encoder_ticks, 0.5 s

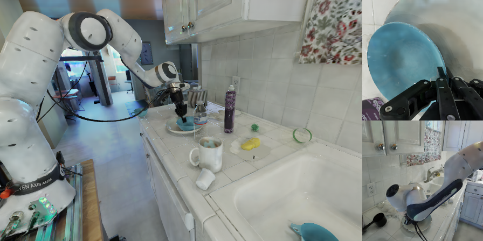R joints 10 34 10 -94 -35 111 40, 634 91 40, -2 -49 -87, 4 87 -49, 4. Camera 217 -602 377, 46 80 -38, 85 -52 -7
2157,2432,2159,980,1651,3313,2501,4

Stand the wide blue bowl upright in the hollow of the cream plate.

2180,2437,2162,1001,1660,3289,2510,0
